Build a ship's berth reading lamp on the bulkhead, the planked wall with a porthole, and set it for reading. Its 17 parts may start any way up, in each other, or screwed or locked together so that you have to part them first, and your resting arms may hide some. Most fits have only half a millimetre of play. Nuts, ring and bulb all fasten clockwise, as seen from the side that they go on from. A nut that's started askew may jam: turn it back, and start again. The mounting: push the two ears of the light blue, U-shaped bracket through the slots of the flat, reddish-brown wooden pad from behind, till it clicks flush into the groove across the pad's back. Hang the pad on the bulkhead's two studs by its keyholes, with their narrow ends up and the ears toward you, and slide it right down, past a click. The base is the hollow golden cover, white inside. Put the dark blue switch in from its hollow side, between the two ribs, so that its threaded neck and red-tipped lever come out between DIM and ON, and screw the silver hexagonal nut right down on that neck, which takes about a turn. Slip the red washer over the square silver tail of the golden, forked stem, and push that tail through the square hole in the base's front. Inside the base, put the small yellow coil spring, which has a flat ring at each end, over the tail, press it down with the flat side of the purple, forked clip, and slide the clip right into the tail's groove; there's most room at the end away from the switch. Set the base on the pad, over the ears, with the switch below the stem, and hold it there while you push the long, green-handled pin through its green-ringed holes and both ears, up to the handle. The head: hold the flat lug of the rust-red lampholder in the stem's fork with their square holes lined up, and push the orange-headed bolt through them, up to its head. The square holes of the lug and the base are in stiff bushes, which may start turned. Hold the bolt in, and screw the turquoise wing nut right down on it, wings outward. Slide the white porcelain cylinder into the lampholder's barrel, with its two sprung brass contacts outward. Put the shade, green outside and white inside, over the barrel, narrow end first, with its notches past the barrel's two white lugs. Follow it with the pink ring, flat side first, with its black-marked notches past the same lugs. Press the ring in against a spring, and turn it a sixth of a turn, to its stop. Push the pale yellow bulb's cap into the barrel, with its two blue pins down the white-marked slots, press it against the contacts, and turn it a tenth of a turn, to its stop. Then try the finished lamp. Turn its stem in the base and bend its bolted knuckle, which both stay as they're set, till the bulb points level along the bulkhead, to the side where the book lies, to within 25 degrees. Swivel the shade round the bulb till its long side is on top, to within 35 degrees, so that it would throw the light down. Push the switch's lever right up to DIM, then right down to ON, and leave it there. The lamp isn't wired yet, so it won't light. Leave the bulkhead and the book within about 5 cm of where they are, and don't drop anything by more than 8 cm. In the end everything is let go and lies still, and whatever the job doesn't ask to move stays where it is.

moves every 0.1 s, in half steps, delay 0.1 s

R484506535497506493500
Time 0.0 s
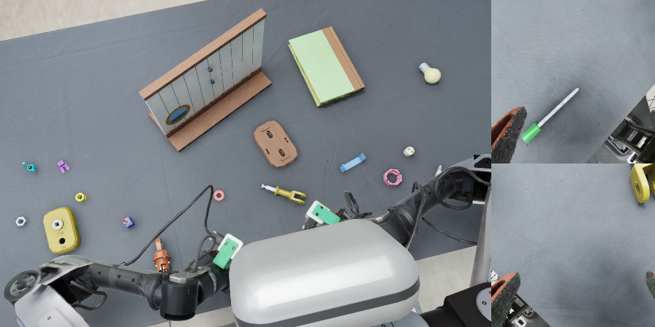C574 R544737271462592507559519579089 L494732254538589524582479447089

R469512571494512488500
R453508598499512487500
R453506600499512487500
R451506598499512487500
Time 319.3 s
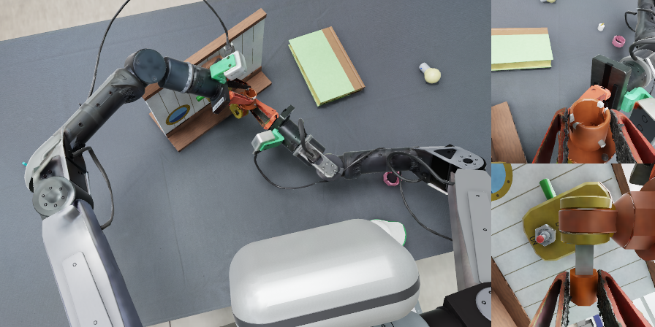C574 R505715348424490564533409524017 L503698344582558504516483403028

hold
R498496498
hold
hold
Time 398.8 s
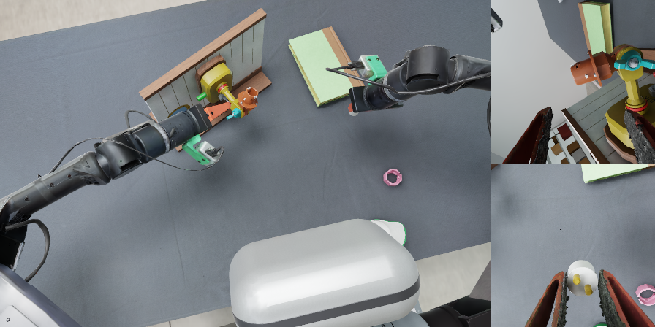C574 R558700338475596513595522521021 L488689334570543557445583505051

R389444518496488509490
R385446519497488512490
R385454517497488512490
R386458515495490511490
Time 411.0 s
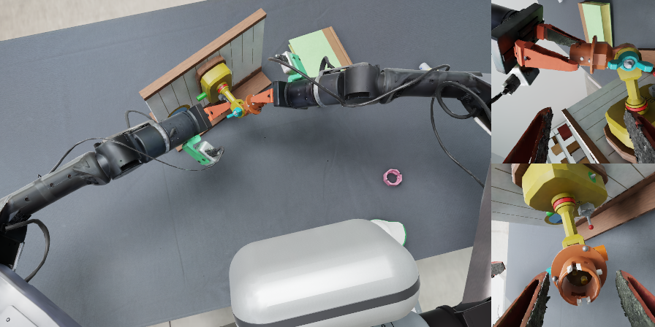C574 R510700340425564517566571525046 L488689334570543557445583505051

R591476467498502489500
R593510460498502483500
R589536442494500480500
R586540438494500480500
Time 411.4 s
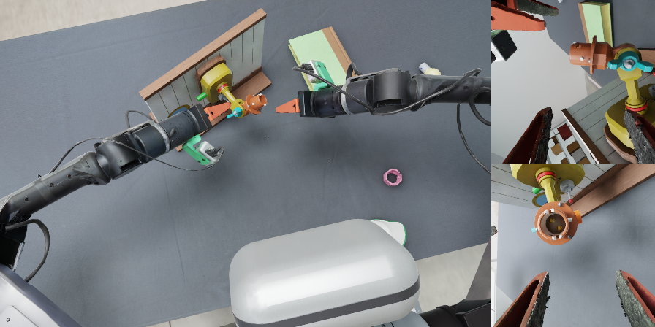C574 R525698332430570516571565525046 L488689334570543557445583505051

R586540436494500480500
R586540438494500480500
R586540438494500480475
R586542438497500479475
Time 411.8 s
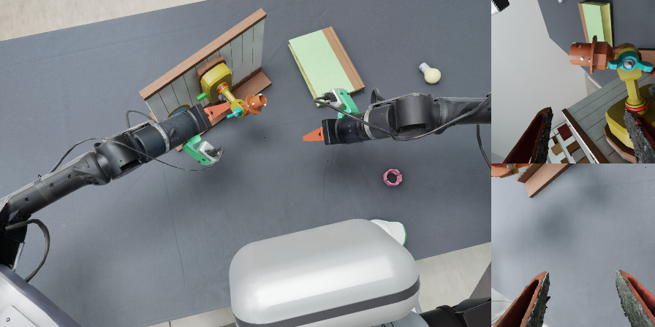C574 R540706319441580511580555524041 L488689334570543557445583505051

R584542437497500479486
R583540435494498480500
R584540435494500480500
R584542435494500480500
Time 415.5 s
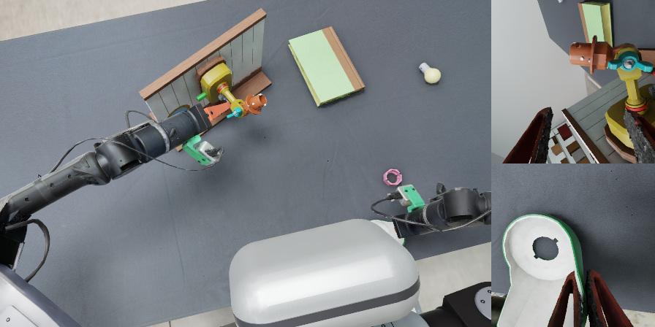C574 R596745274485599494596516521003 L488689334570543557445583505051

hold
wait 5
R495458503500500502498
R492414506
R474400531502504509498
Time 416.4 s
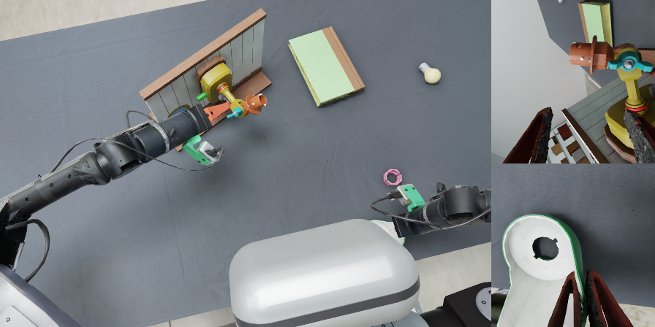C574 R594741274484598492596517521003 L488689334570543557445583505051

R462406557503508513498
R449414570504510517498
R444418573504510517498
R438422572500510518498
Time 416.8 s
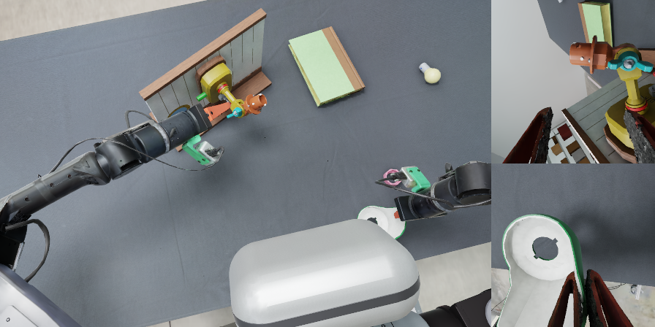C574 R586722283474596491595527514003 L488689334570543557445583505051

R437426572500510518498
R434430573500510518498
R435432569499508520498
R433436571498508520498
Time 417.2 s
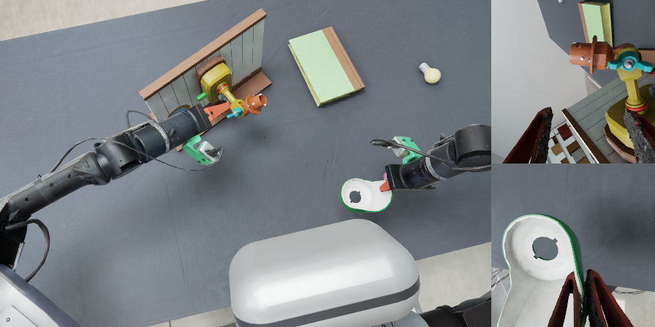C574 R574709296461591490592540505003 L488689334570543557445583505051

R433440569498510520498
R429444570498510520498
R429448568496510520498
R426454571495510521498
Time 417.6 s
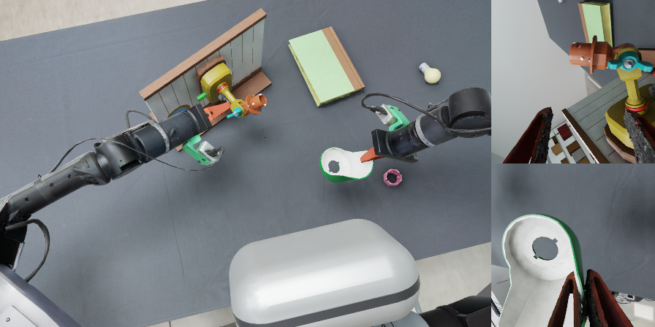C574 R561698310448585491585552496003 L488689334570543557445583505051

R424460571495510521498
R425470569493510521498
R423476569493510521498
R422486571491512521498
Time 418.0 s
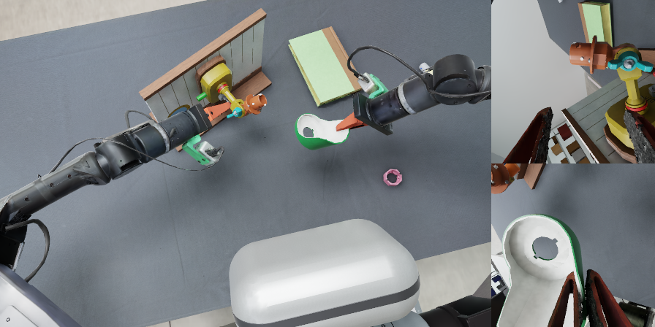C574 R547691325434575493575564486003 L488689334570543557445583505051

R423492569491512523498
R423510567491510521498
R424522565491510521498
R451522534493506513498
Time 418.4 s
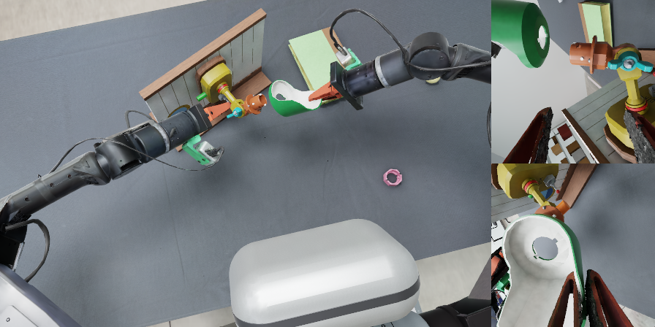C574 R532691341423564497563574477003 L488689334570543557445583505051

R481514504
R495504493
hold
hold
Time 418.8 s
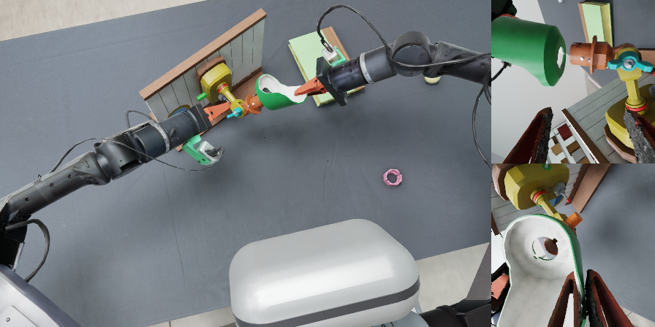C574 R529693341422562495561575475003 L488689334570543557445583505051

R503500497
hold
R500506498502496502498
R501512496503494505498
R501518496501494504498
R502516500
R500512502
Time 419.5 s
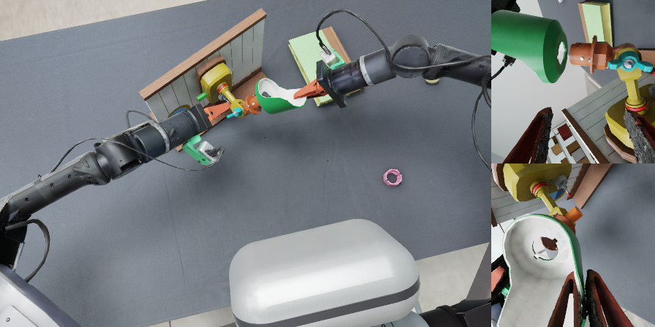C574 R529694340421560493560577480003 L488689334570543557445583505051

R498508502
R496508501
R496508501
R498506502
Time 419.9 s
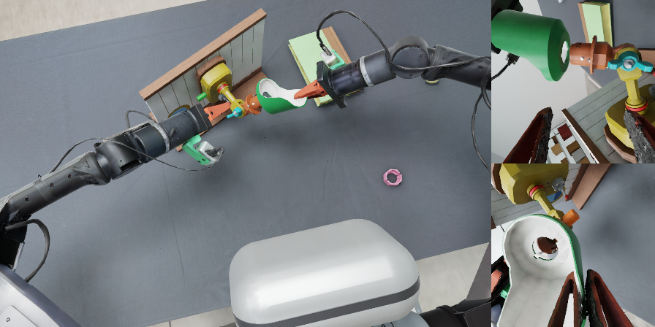C574 R529695340420560493560577479003 L488689334570543557445583505051

R498504502
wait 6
R502496502
R501490504
R499496504
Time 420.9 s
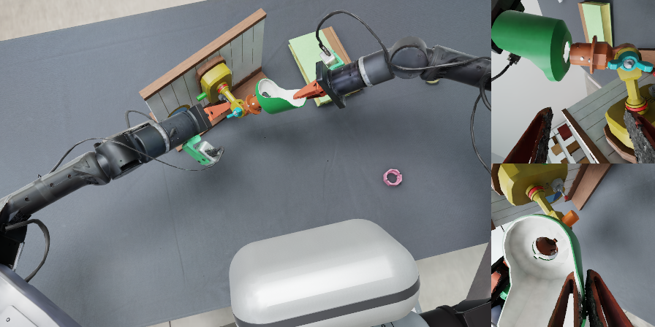C574 R529696341420560493560577478003 L488689334570543557445583505051

R498502502
R496504499
R497504497
R497502497
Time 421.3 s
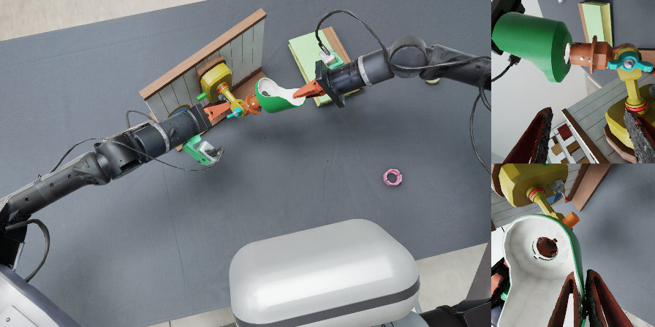C574 R528696341420560493560577478003 L488689334570543557445583505051

hold
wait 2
R504492499502500498498
R511484498
R507490497
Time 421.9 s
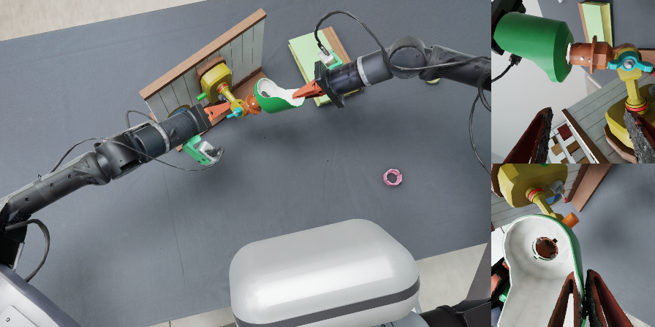C574 R528696341421560493560577479003 L488689334570543557445583505051

R498496500
R498502500
R497504497500502498498
R496504499
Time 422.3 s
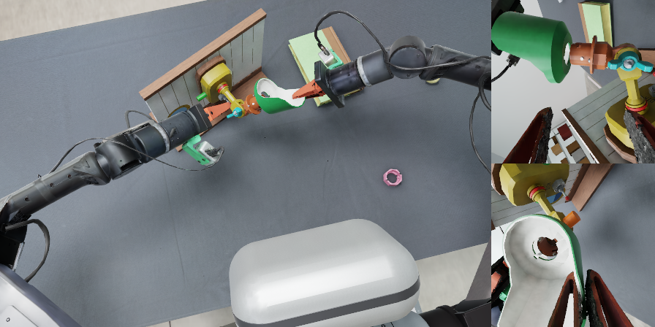C574 R528696341421561495561577479003 L488689334570543557445583505051

R497502497
hold
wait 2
R507490497
R513482497498498502498
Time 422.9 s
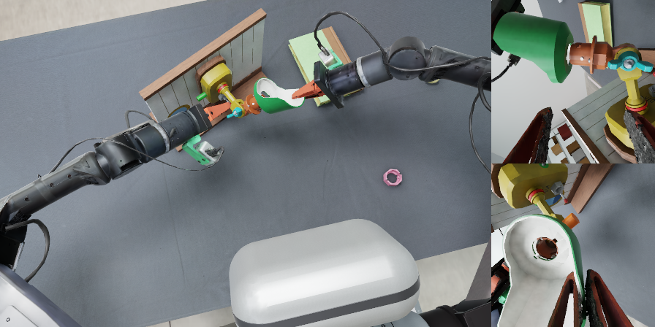C574 R528696341421561495561576479003 L488689334570543557445583505051

R509490498
R501500504
R497504503
R497504503500502498498
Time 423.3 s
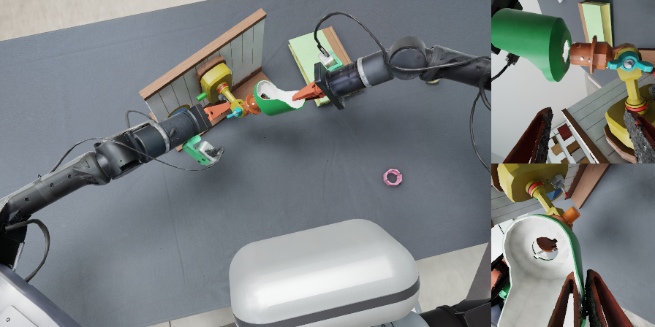C574 R528695340421561493561577479003 L488689334570543557445583505051

R497506503
R498504502
hold
hold
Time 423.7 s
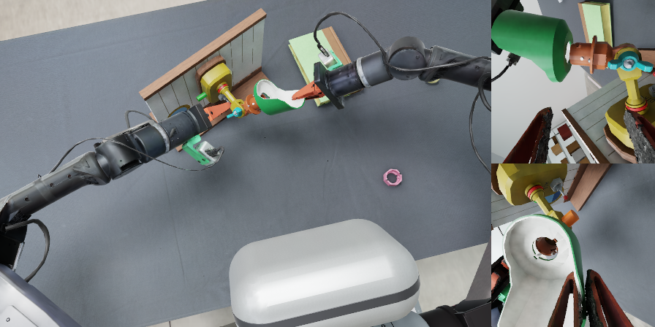C574 R528696340421561494561576479003 L488689334570543557445583505051

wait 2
R498502502
R496504501498500502498
R494508501
R494510501
R492508498
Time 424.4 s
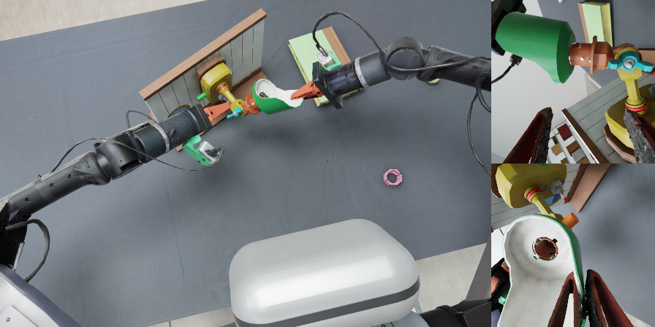C574 R527697341421561494561576478003 L488689334570543557445583505051

R493510496
R491512496
R500500500
R500500500
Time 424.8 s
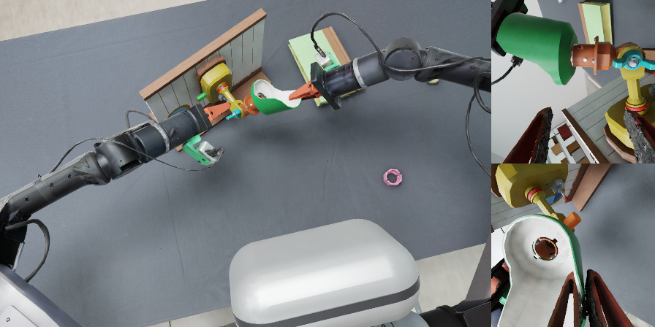C574 R526697341421560493560577477003 L488689334570543557445583505051

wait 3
R497500497
R497498497
R497498497
R497498495
R497498495
R497500497
R497500495
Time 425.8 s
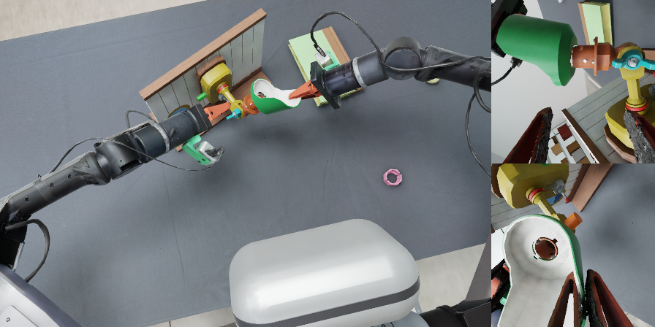C574 R526697341421561494560576477003 L488689334570543557445583505051

R497500495
R497500495
R498500498
hold
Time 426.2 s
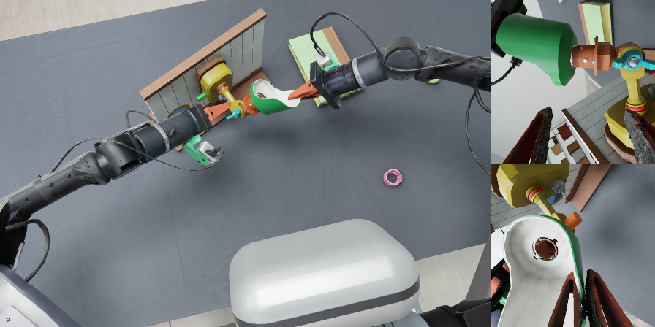C574 R526697341421561494560576478003 L488689334570543557445583505051

R500500500
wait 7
R498500498
R498498498
R498498498
R497498495
R497498495
R497500495
R498502500
R498504500
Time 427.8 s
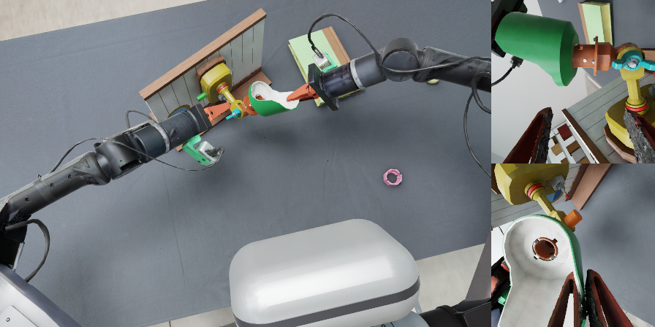C574 R525697340421561493561576478003 L488689334570543557445583505051

hold
R498502500
R498504502
R498506502
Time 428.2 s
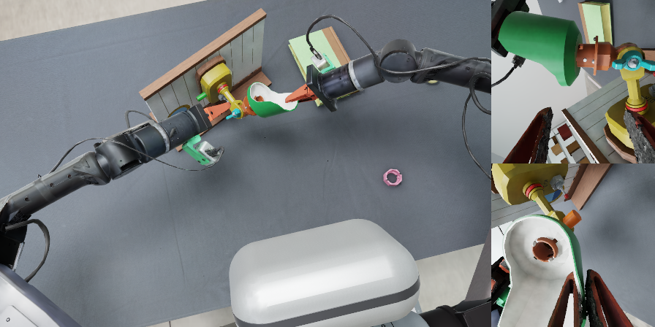C574 R524698339421561493561576478003 L488689334570543557445583505051

R500500500
R500500500
hold
hold
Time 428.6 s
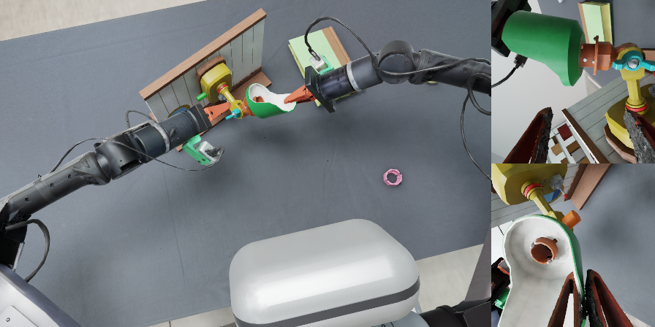C574 R524698339421561493561576478003 L488689334570543557445583505051

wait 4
R499498504501500496498
R495498505501500494498
R491500502502498492498
R489500502502498492498
R487500501502498492498
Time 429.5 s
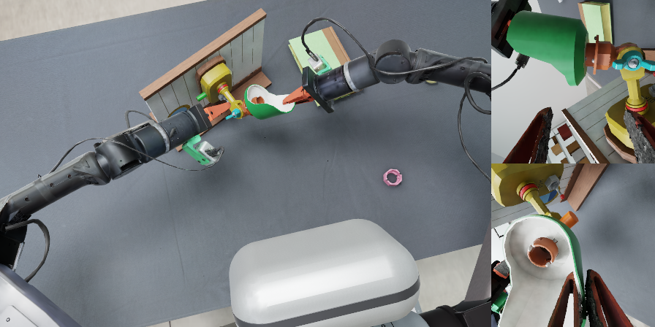C574 R523699339424564493564573478003 L488689334570543557445583505051

R487500501502498492498
R492498500503498495498
R496496501
hold
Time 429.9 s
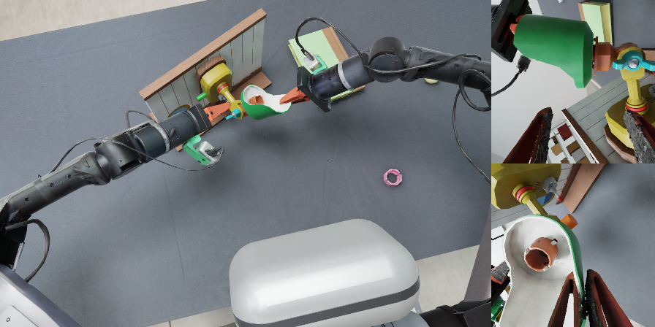C574 R521699339426567493567571478003 L488689334570543557445583505051

hold
R500498502500500498514
R498498500500500500514
R498498500500500500510
hold
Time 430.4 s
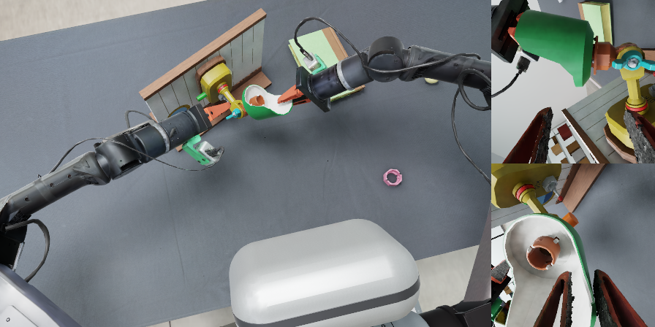C574 R521699339426567493567571479014 L488689334570543557445583505051

hold
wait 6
R537478498
R572456498500498498500
R598472492503500486540
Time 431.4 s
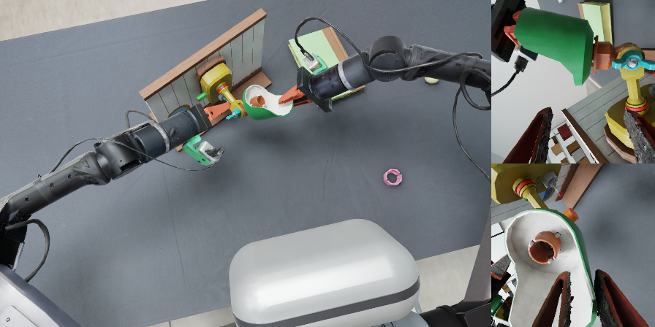C574 R525696337427568491568570481015 L488689334570543557445583505051

R606500485505504477540
R599530469504500472531
R594546464504498472512
R592552466504498474500
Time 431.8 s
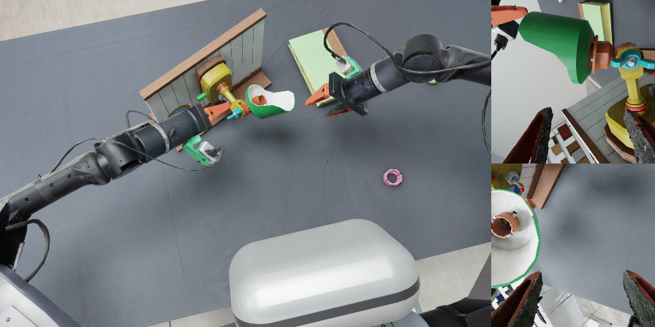C574 R542698334439579493579559483058 L488689334570543557445583505051

R590556463502498474500
R590562463500500473500
R589562461501500476500
R587566460501500476500
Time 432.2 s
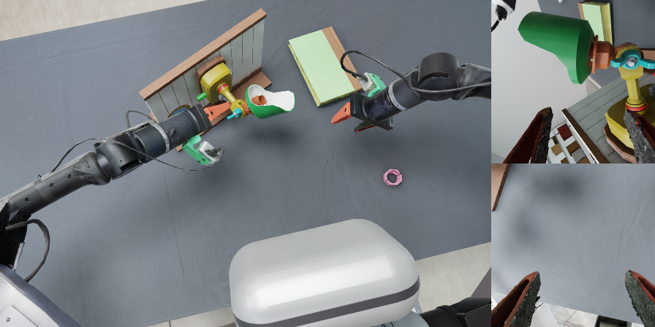C574 R561710327457590496590543487059 L488689334570543557445583505051

R587568460500498473500
R583572459499498475500
R579572460499498475500
R581574459499500475500
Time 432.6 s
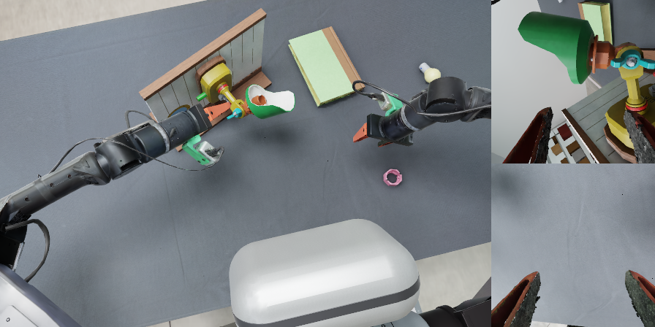C574 R575720322471596498595529490059 L488689334570543557445583505051

R579576459499500477500
R578578456499500477500
R578580456499498477500
R575582458497498477500
